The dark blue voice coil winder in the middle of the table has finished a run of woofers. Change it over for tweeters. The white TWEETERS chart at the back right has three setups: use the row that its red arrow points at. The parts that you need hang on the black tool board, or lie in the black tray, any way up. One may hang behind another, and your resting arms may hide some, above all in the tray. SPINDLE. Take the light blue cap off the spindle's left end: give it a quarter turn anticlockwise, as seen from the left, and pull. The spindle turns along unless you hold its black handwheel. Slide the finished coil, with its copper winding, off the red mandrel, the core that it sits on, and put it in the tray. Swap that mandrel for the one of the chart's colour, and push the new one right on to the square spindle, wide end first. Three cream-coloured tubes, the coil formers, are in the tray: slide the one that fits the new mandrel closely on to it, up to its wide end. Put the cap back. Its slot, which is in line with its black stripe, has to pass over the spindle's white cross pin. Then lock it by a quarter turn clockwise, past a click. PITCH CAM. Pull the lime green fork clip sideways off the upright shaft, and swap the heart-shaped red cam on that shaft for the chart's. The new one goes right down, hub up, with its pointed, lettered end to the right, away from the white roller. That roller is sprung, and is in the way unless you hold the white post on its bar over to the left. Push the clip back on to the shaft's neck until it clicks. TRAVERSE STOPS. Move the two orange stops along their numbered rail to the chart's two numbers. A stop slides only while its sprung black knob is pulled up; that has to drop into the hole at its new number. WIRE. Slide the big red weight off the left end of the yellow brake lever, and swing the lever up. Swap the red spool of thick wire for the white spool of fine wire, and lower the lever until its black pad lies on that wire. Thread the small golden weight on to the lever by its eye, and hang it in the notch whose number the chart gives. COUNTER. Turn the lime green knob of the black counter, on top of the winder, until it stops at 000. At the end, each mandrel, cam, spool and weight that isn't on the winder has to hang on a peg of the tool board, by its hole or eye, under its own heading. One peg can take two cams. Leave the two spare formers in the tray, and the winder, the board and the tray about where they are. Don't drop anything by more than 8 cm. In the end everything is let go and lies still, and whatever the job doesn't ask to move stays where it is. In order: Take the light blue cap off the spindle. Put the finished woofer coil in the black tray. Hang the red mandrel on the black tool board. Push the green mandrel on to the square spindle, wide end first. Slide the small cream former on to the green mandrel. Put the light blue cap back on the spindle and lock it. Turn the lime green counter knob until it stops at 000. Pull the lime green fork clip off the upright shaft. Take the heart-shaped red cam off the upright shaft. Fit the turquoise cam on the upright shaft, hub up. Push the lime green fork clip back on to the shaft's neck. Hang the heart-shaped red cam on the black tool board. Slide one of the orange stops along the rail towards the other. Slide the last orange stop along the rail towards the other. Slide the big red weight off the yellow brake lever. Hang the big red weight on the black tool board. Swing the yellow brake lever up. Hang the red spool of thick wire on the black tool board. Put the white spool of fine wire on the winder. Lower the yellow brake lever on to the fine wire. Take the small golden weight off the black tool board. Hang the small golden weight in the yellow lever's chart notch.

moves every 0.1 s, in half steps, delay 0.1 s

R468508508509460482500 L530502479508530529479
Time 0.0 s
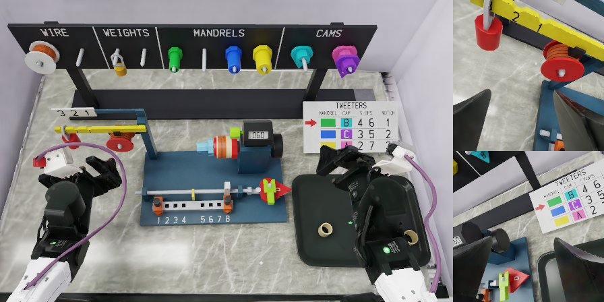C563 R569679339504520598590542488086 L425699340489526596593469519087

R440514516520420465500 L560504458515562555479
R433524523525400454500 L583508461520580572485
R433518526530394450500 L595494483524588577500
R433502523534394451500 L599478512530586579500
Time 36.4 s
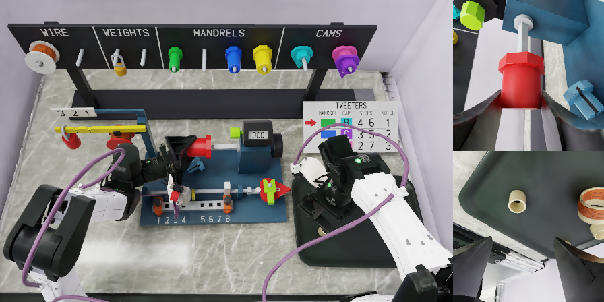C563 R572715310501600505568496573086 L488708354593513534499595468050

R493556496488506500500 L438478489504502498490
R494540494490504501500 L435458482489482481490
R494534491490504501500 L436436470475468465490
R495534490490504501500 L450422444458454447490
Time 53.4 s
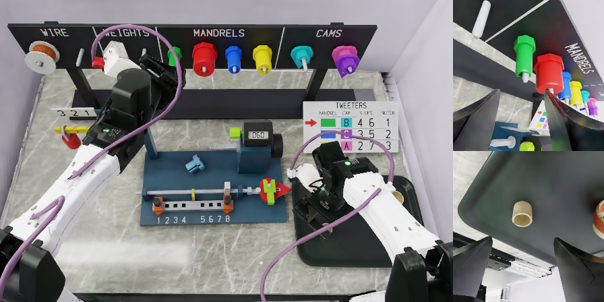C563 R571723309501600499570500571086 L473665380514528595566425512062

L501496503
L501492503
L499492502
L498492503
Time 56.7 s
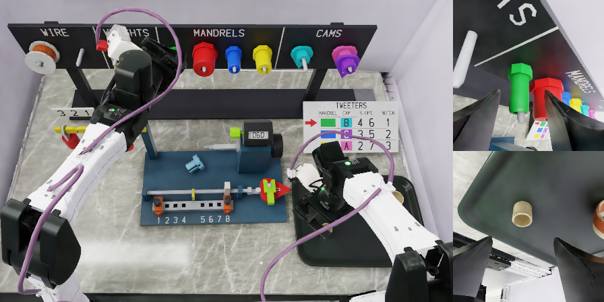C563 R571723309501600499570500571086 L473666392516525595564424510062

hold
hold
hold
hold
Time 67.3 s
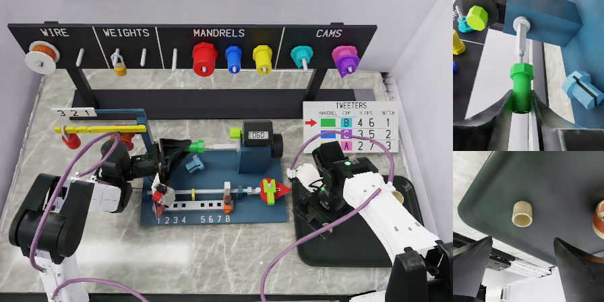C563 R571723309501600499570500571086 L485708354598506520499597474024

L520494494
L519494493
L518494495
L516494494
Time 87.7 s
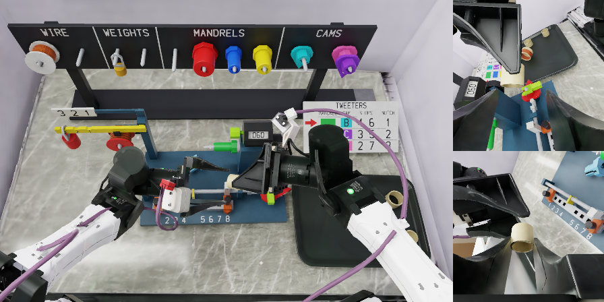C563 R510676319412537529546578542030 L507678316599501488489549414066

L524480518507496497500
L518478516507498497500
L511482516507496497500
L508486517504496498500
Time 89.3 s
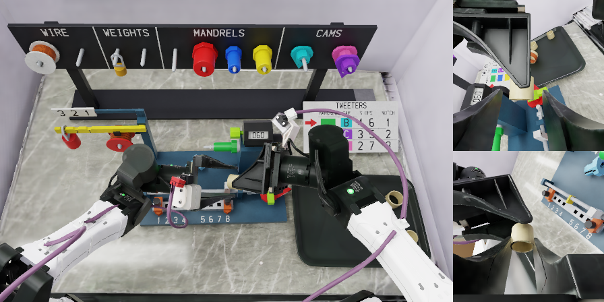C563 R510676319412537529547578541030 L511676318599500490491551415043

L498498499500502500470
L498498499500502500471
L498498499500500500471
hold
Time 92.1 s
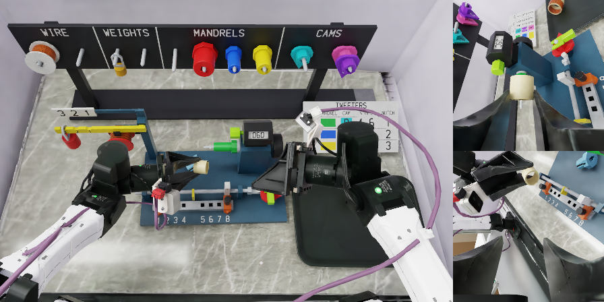C563 R521672317412538529547578540056 L490687333597515517500575433030

R503482492509498501500 L438594600544468524490
R503482492509498501500 L464590608539474518490
R503482492508498503500 L493574588527484513490
R502488497 L510554566521490509490
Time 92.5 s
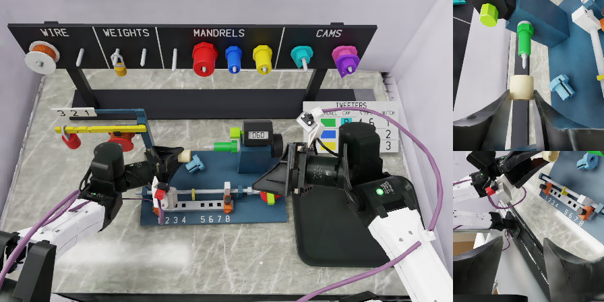C563 R521670316412538529547577542056 L481703346591523534499584446030

R500494500 L531508548516494501490
L548482540512496496490
R496508500496500500500 L547482523508500495490
R492516497493500500500 L533494512
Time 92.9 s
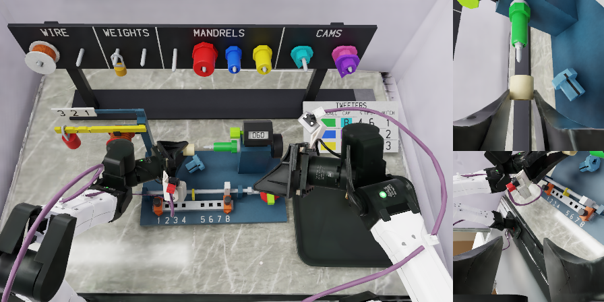C563 R522669316412536529546577544056 L484707353590523538498587451030

R492516497493500500500 L512506508
R494516498493502500500 L504510505
R496516500493502500500 L505510503
R496516500494502498500 L505508503
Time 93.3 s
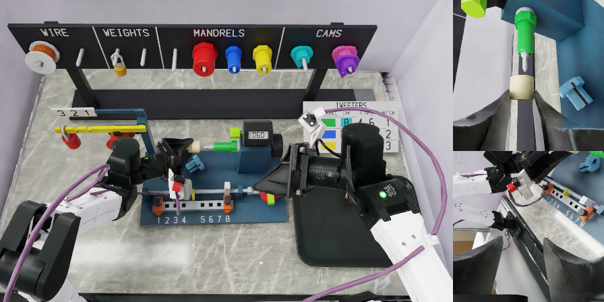C563 R522669316412536529546577544056 L486706354590522538499588452030

R496516500494502498500 L506508502
R496516500494502498500 L506508502
R496516500494502498500 L506508502
R497516501494502498500 L504504500
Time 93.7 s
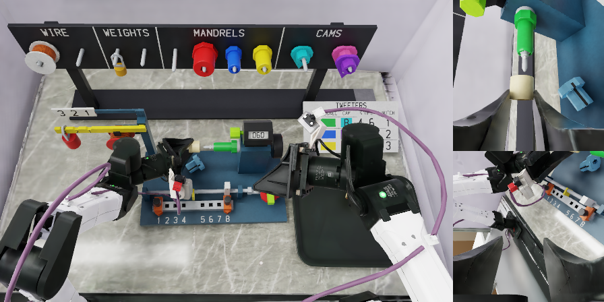C563 R522669316411536529546577544056 L487707354590522539499587451030

R499514502
R500508504
R500506504
R501504503
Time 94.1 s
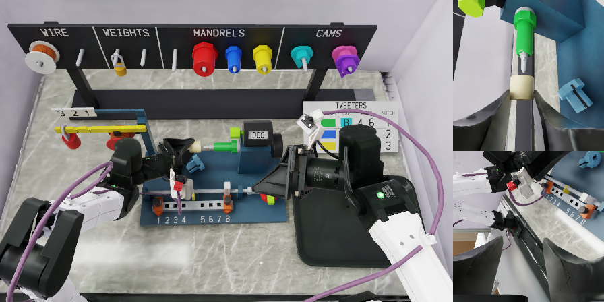C563 R521671315412537529547578542056 L487707355590522539500587451030

R501504503
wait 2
L506502499
L511502498
L518502498
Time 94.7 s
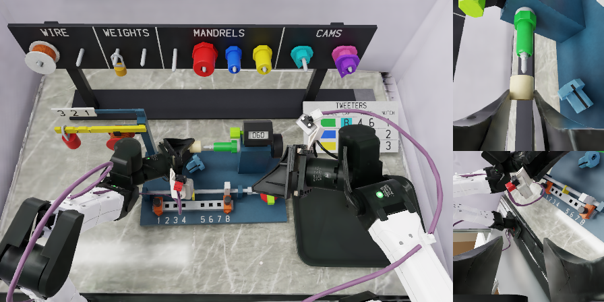C563 R521671316412538529547578541056 L488707354590522539500587451030

L524502499
L525500502
L524498506
L522492510
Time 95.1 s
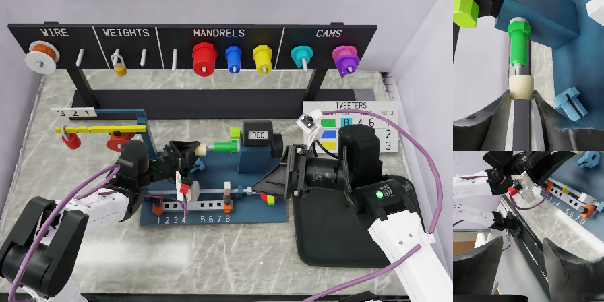C563 R521671316412538529547578541056 L491708353590523537499587450030

L520490510
L515492507
L511492505
L507492504
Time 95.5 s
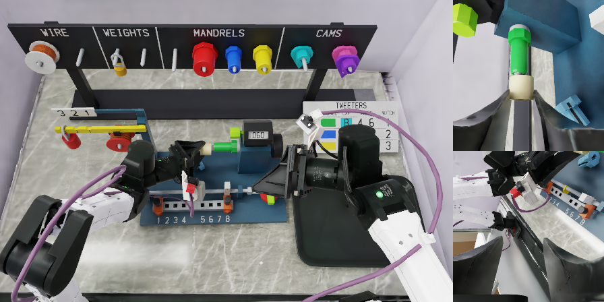C563 R521671316412538529547578541056 L494708353590523538499587450030

L504492505
L504494505
L504494505
L504494505
L501492506
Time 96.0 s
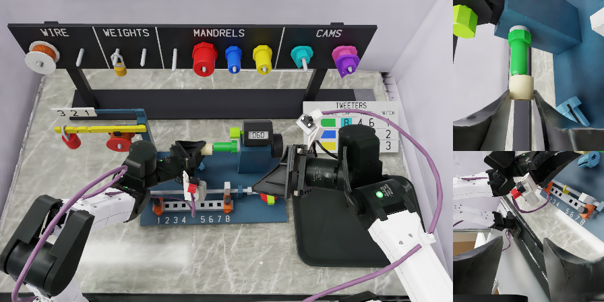C563 R521671316412538529547578541056 L495708353590523538499587450030

L500494504
L499496502
hold
hold
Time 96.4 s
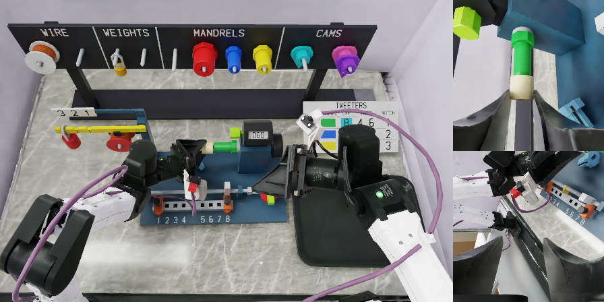C563 R521671316412538529547578541056 L495707354590522539500587451030

hold
L502500501
L503500502
L508500503
L511502502
L514502500
L514502500
L514500500
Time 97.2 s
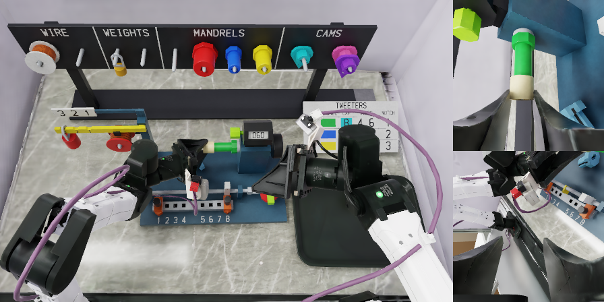C563 R521671316412538529547578541056 L496707354590522539500587451030

L516500501
L519500500
L521500501
L517500499
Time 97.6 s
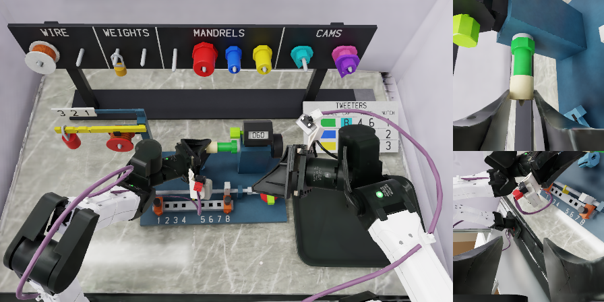C563 R521671316412538529547578541056 L498707354590522539500587451030

L517498499
L517498499
L519498500
L521500501
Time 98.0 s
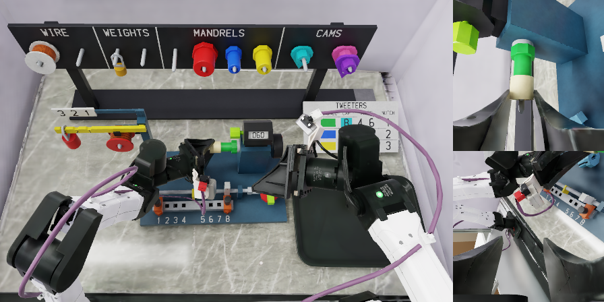C563 R521671316412538529547578541056 L500707354589522539500587451030

L521500501
L519500500
L519498500
L519498500
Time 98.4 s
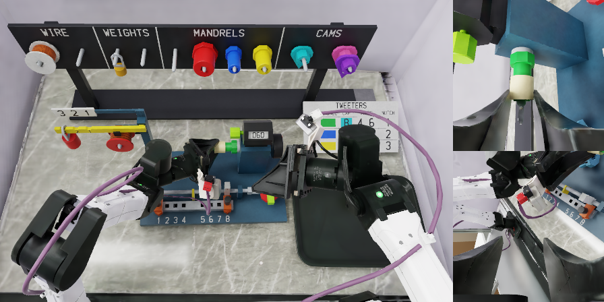C563 R521671316412538529547578541056 L503707355590522539500587451030

L519498500
L519500500
L517500499
L520500499
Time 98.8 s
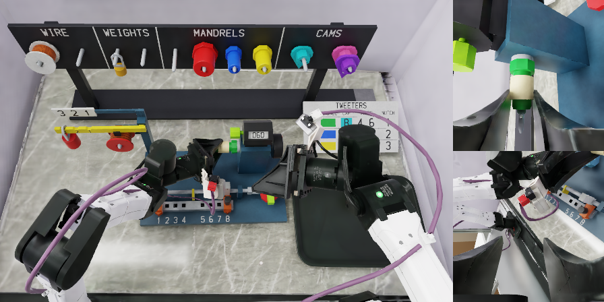C563 R521671316412538529547578541056 L506707355590522539500587451030

L516498498
L510498499
L506498499
L507498497
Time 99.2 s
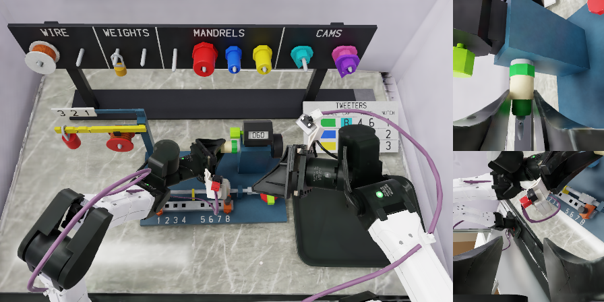C563 R521671316412538529547578541056 L507707355589522539500587451030

L506498499
L506498499
L506498499
L505500496
L505498496
L505498496
L505498496
L505498496
L504498498
L504498498
L504500498
L504498498
R522532514531486489530 L504498498498502499540
R545564529559474479530 L504498498498502499540
R563576543582468469521 L504500498500502500539
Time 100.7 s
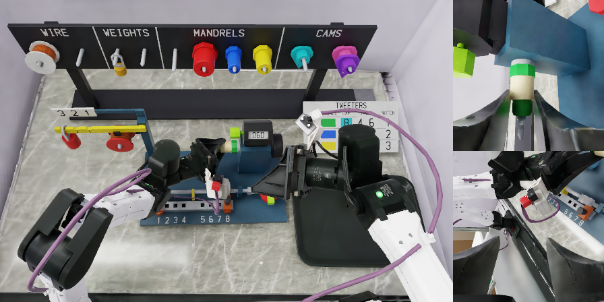C563 R522672316412537528547575547075 L508707355589522539500587452049

R572578551592468469500 L490510501497498501505
R567562551599466469500 L477516492493496503500
R565554551603466469500 L474520478490496505500
R558550554604466467500 L474516452484494506500
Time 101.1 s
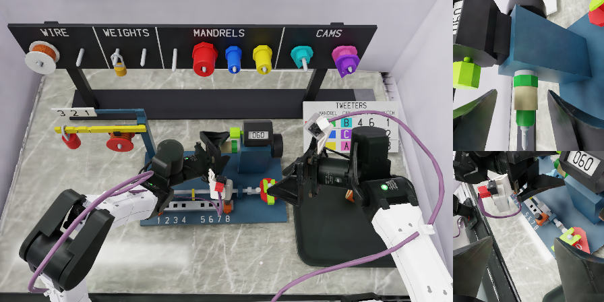C563 R533683324414538533548543576086 L510706354590521537500588452070

R552550555604466467500 L474506430478494508500
R544548557603466466500 L457468446467486503500
R539546558603468466500 L449442465459478497500
R531544558604468467500 L427464481439468494500
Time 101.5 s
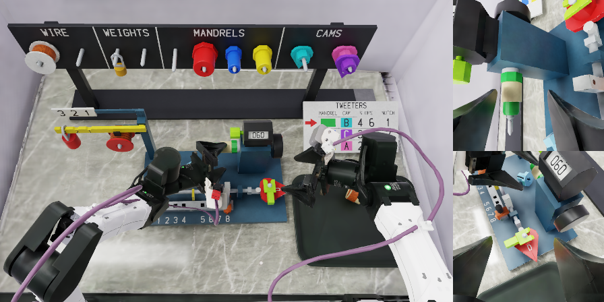C563 R542692331414536537539497592086 L507705346590526536499582443070

R525542557604468467500 L416498486422462492500
R519540555605468466500 L404530493409458494500
R513538554605470466500 L405544489403458492500
R510538547600470467500 L408550484404458490500
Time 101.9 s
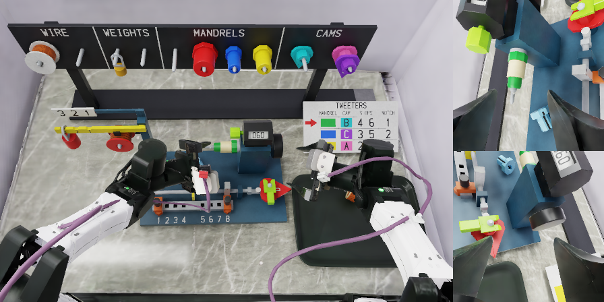C563 R546701339414531540522452585086 L497702345585534540513560421070

R509540544593472470500 L411550479404460486500
R510534535573480476500 L417558482412460486500
R509528527554486483500 L419562488418460483500
R491496540536492488500 L438570489437468488500
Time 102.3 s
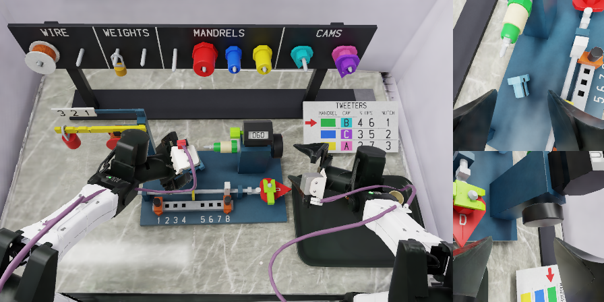C563 R547710345413528541504422563086 L483709345579547540534522408070

R472472558526496493500 L451582487452476490500
R470470550517498496500 L491550511476484494500
R476474537511500498500 L519518536494490494500
R495482516506502499500 L525502535502494497500
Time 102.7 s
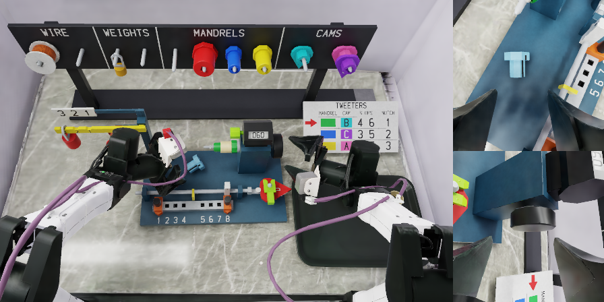C563 R545709351412525540499414551086 L477719346575553539546499411070

R506484506 L520490532507496497500
R506486506 L507488519507496500500
R506486506 L499492513506496502500
R504486505 L495496511506496502500
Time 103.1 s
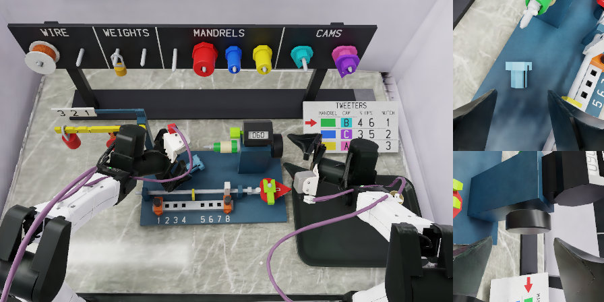C563 R544708351412525540498413550086 L480719349576551540547498412070

R502488504 L495496511506496502500
R502488504 L496496509
R502488504 L497498508
R502488504 L497498505
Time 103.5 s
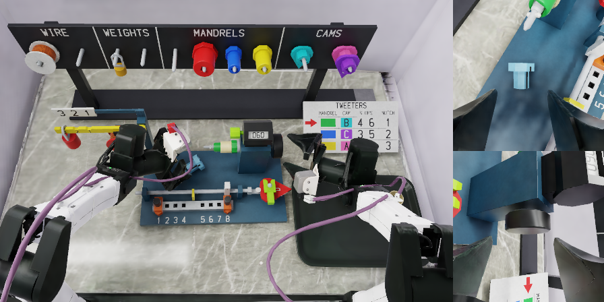C563 R544708352412525540498413550086 L480718350576551541548500412070

R502490504
R503492502
R503494502
hold
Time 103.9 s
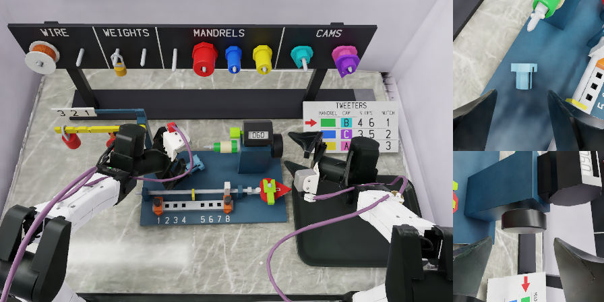C563 R544706352412525541498413549086 L480718351575551542549501413070

hold
hold
hold
R489500510504502500500 L510512507501502498484
